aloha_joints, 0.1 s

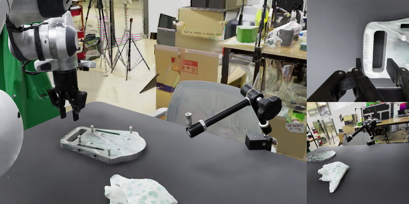R joints 33 52 12 -79 -12 129 -151, 551 481 87, 0 -1 -100, 31 -95 1, 42. Camera -78 -411 566, 71 60 -38, 64 -77 0
[0.568, 0.901, 0.207, -1.374, -0.209, 2.244, -2.642, 0.50]

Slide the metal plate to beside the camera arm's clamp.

[0.576, 0.949, 0.200, -1.345, -0.210, 2.268, -2.642, 0.49]
